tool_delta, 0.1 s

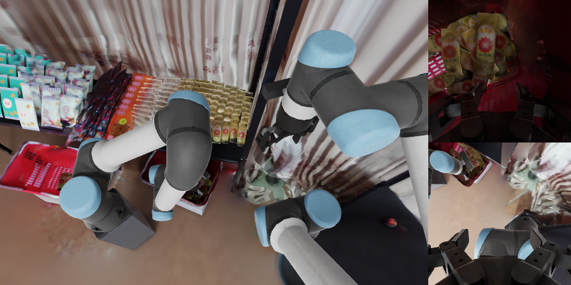R 185 521 294, 1 100 -3, 94 0 33, 85. L -78 1134 368, 2 100 1, 73 -1 -69, 48. Camera 1397, 2 87 50, 100 -2 0

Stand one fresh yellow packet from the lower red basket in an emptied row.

R500500500500500500500 L507502528500505505501
